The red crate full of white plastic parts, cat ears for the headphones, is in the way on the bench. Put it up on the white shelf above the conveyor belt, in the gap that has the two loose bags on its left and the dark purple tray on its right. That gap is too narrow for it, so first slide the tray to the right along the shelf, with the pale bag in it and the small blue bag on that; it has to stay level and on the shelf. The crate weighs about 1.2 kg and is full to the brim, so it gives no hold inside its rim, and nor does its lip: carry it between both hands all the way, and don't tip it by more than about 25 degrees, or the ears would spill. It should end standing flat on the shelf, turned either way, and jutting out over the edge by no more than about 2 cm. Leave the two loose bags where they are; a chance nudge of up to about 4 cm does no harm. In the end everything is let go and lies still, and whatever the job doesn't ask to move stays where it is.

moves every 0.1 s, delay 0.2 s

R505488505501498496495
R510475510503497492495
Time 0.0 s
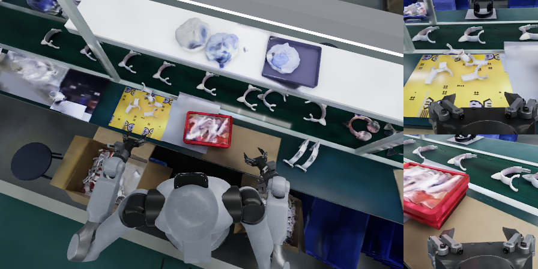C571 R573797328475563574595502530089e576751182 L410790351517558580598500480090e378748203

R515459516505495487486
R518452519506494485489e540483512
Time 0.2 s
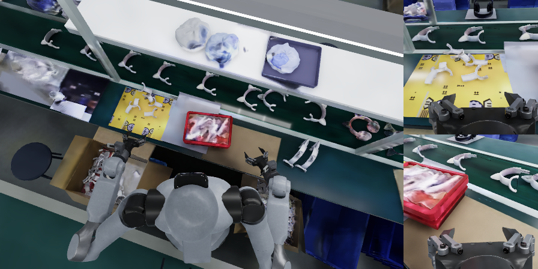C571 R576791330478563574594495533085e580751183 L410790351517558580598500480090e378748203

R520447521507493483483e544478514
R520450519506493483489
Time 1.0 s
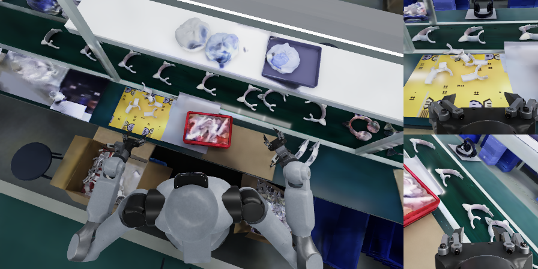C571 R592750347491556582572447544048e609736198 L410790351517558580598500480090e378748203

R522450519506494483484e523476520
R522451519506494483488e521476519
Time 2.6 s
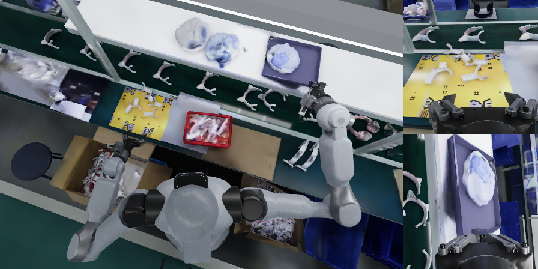C571 R624701388519556581525418551000e633705251 L410790351517558580598500480090e378748203

R511504521495506501500
R517506527493508500500
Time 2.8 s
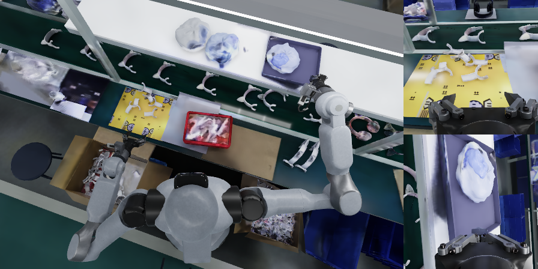C571 R626701393523559578526419553000e632703258 L410790351517558580598500480090e378748203

R513507531492508500500
R511505520494506500500
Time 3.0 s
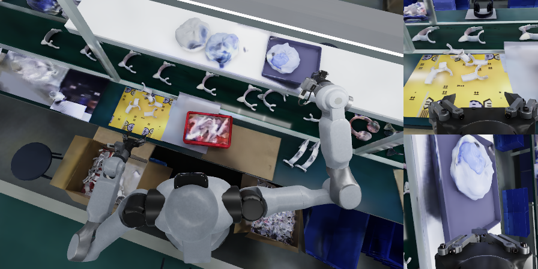C571 R630703400528563572530423556000e630699268 L410790351517558580598500480090e378748203

R510503516496505500500
R510503515496505500500
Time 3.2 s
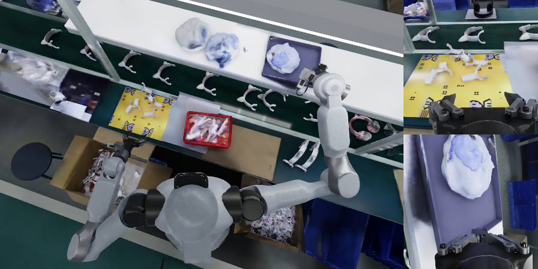C571 R631703403531565569532425558000e629697272 L410790351517558580598500480090e378748203

R507503515496505500500
R508502512497504500500e493485513
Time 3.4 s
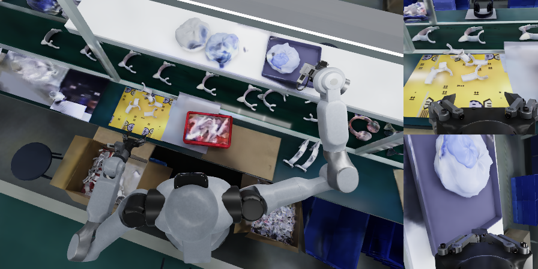C571 R633704406533567566533426559000e628696277 L410790351517558580598500480090e378748203

R506502510497503500500e494485509
R507500507498503500500
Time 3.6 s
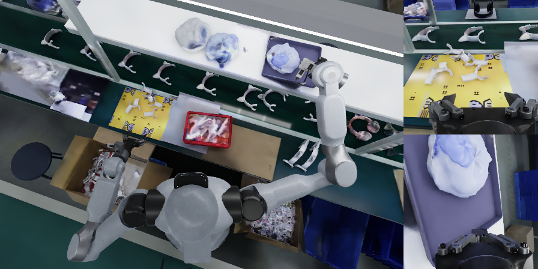C571 R634705409535569563535428559000e626692281 L410790351517558580598500480090e378748203

R504500506
R504501505499502500500
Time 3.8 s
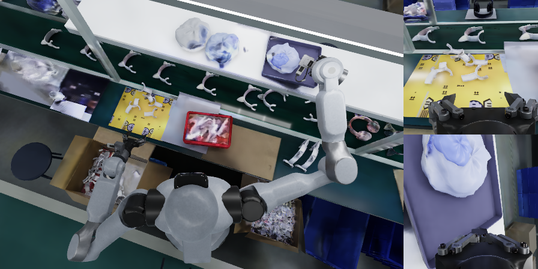C571 R635705410536570562536428560000e625691282 L410790351517558580598500480090e378748203

R503502506498502500500
R502502506
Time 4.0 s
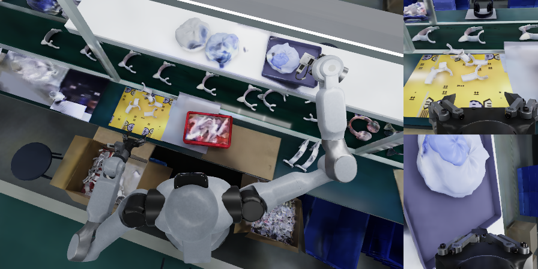C571 R636705412537570561537429560000e624690284 L410790351517558580598500480090e378748203

R504502505498502500500e496489504
R503502503e497489501
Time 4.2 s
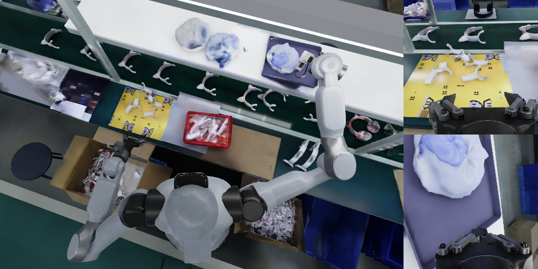C571 R636705413537571560538430560000e623688285 L410790351517558580598500480090e378748203

R502498501
R502499500
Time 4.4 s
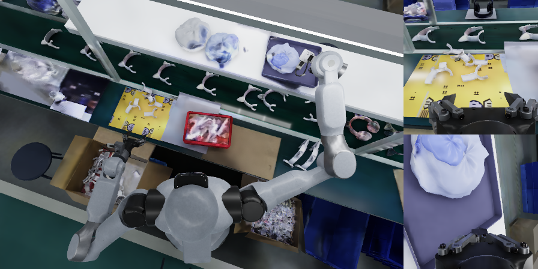C571 R637706413538572559538430561000e623687285 L410790351517558580598500480090e378748203

hold
hold
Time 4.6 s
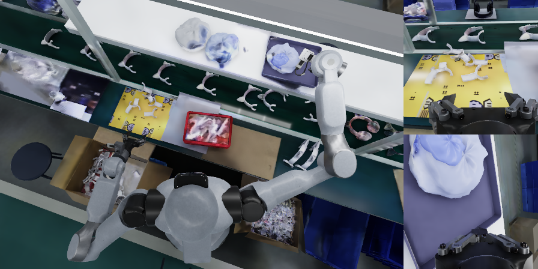C571 R637705413538572559538430561000e623686285 L410790351517558580598500480090e378748203

R502506501
R503513503
R504523504
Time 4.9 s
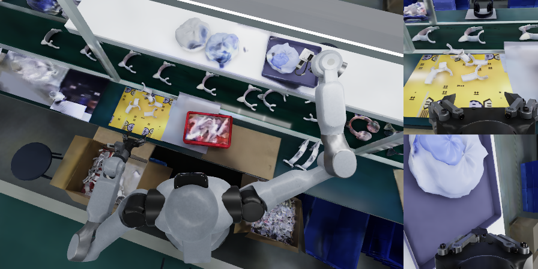C571 R637705414538571559538430560000e623687285 L410790351517558580598500480090e378748203

R503527505
R507523502
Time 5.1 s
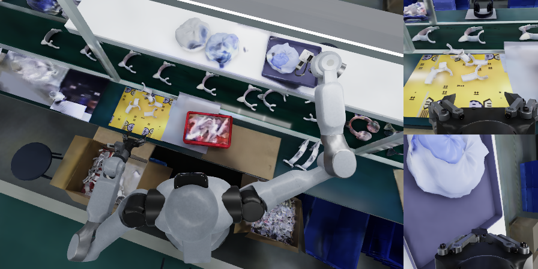C571 R638711415538571559538430560000e623689285 L410790351517558580598500480090e378748203

R512518499
R518509496
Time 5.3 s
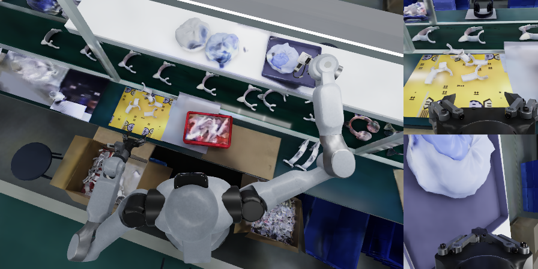C571 R639715415538571559538430560000e624690285 L410790351517558580598500480090e378748203

R522504494e504498490
R529500491e504497488
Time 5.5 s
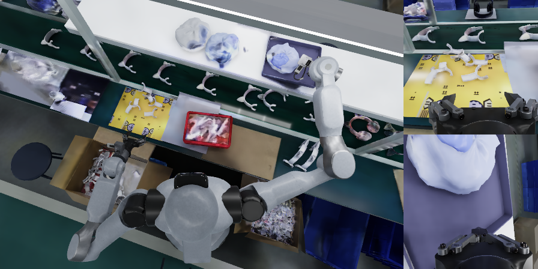C571 R643717414538572559538430561000e625690283 L410790351517558580598500480090e378748203

R535499488500502500500
R535501489501504500500
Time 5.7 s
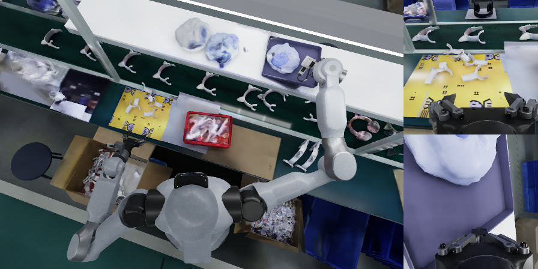C571 R646717414537572559537430561000e625690282 L410790351517558580598500480090e378748203

R536502488500504500500
R537502487499503500500
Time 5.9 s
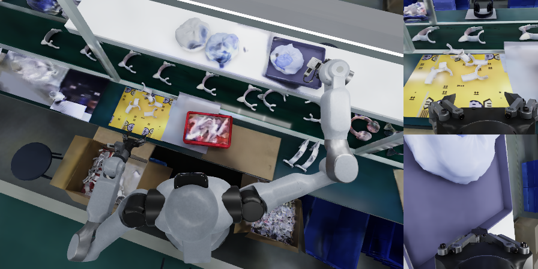C571 R654716412538571559538430560000e626690280 L410790351517558580598500480090e378748203

R538502486500504500500
R539503486500504500500
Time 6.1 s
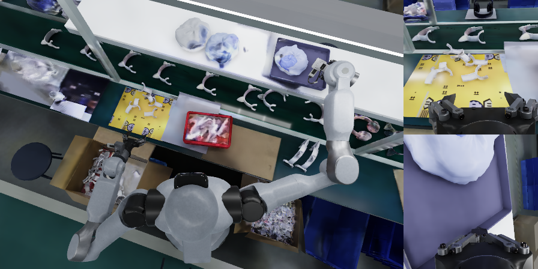C571 R658716410538571559539430560000e626691279 L410790351517558580598500480090e378748203

R540503486499503500500
R538503486500504500500
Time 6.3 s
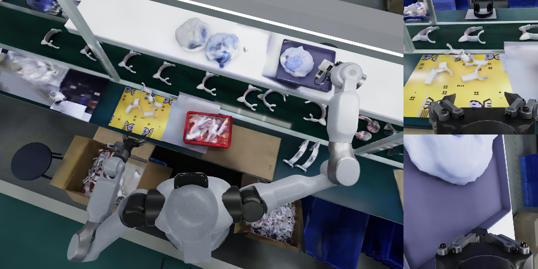C571 R666716408539571558540430559000e627691278 L410790351517558580598500480090e378748203

R539503486500504500500
R539503486499504500500
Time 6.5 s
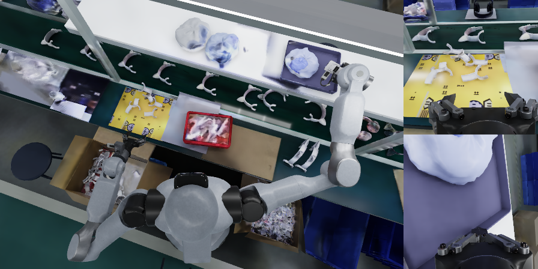C571 R672716406540571558540430558000e627692277 L410790351517558580598500480090e378748203

R538502486500504500500
R537502487500503500500
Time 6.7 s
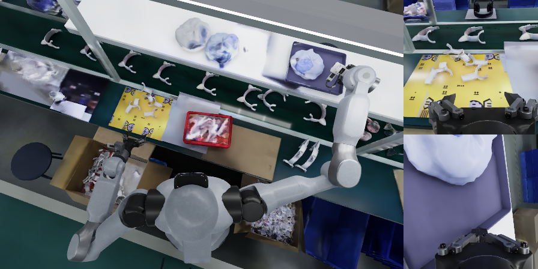C571 R678716404541571557541430558000e627692277 L410790351517558580598500480090e378748203

R539502485500504500500e499494499
R537502486499504500500e499493501
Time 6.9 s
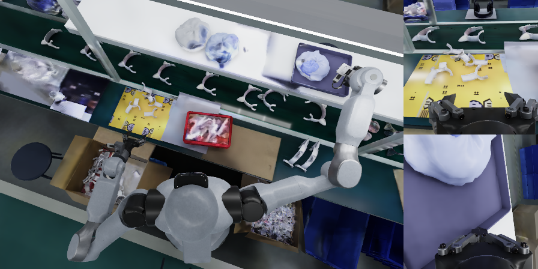C571 R683716402541571557542430558000e627691276 L410790351517558580598500480090e378748203

R537502486499503500500
R539502486500503500500
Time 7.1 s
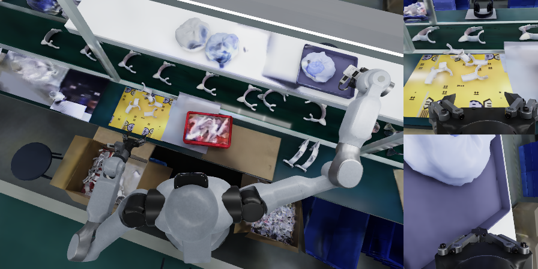C571 R690716400542571556543430557000e627690277 L410790351517558580598500480090e378748203

R530503488500503500500
R525502488
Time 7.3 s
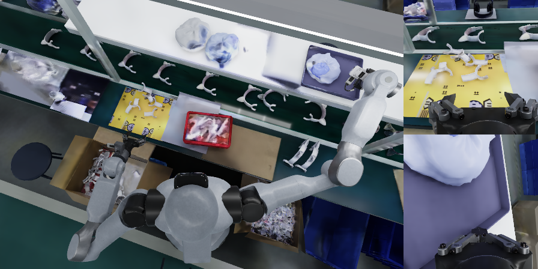C571 R698716398543571556543430556000e626689278 L410790351517558580598500480090e378748203

R524500490
R512486490
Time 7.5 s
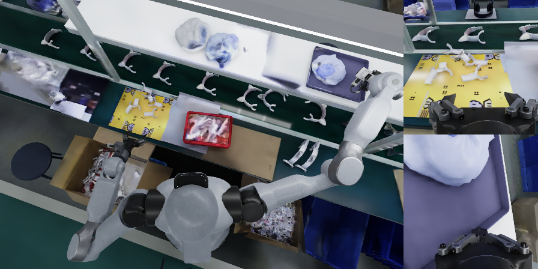C571 R702716397543571556543430556000e626689279 L410790351517558580598500480090e378748203

R495474491
R484459489
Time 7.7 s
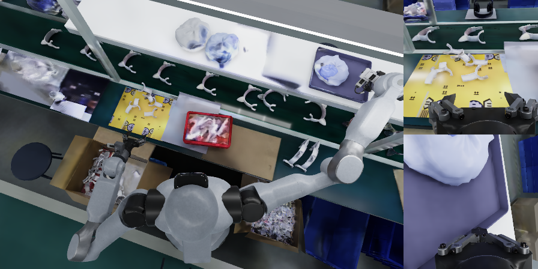C571 R704714394543572555544430556000e626688279 L410790351517558580598500480090e378748203

R480453483
R489470488
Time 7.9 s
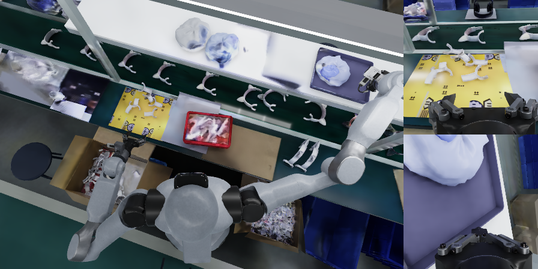C571 R700704391544572554545430556000e626685277 L410790351517558580598500480090e378748203

R496490498
hold
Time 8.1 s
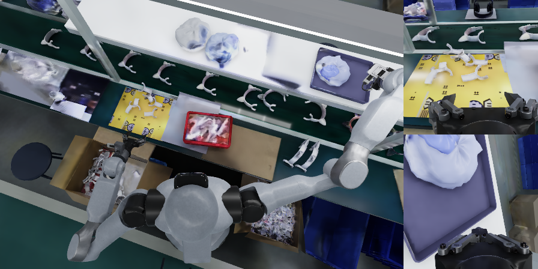C571 R699699389544571555544430556000e626685276 L410790351517558580598500480090e378748203

hold
R489501491501496499500 L504500500502502503500
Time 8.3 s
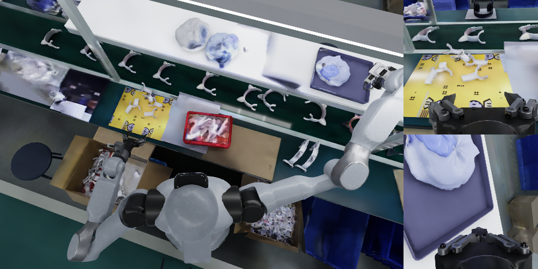C571 R698699389543571556544430556000e627686274 L410790351516558580598501479090e378748203

R478502483503492497500 L508499501504505507500
R472500479504490496500 L512501499505507508500e483475503
R466497482504489496500 L513501499505507508500e481473505
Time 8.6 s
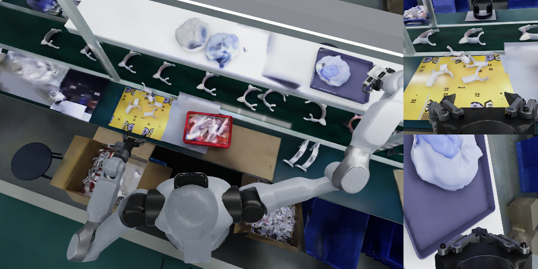C571 R695700385542570558541428556000e629689269 L411790352516556581597506477090e377746203

R465495483505489496500 L512505497504506509500
R479497489504493497500 L509503498503504505500
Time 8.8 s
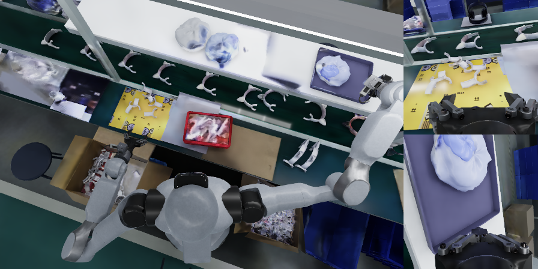C571 R689700381540567563535426557000e631696261 L413790352517553583595513473090e374742204

R479498487503493497500 L509502498502504505500
R472497483504490496500 L509501500504506508500e490486506
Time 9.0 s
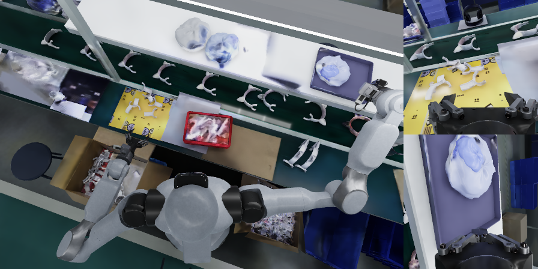C571 R683700378537564567529423557000e632702255 L415790352517552584593519470090e372739204

R470498478505489496500 L512501500505507508500e490486507
R480497487503494497500 L507503498502504505500
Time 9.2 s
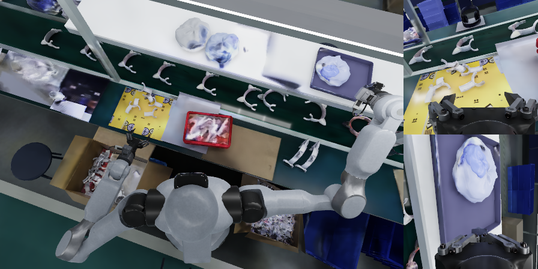C571 R679700375534562571524421557000e633706251 L416789352517550585591525467090e371737205

R479497488503494497500 L506503498503503505500
R473498483504491496500 L508501499505505508500
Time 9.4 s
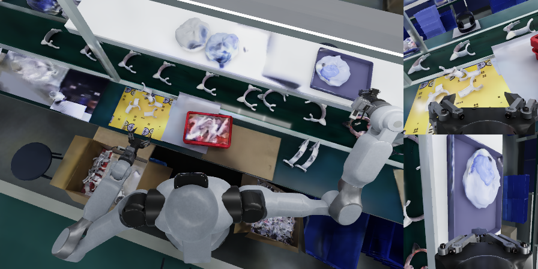C571 R675700371532559574520420556000e632711247 L418790352518549586589529465090e369736206

R471499477505489496500 L512502498505507508500
R480497487504493497500 L508502499503504505500
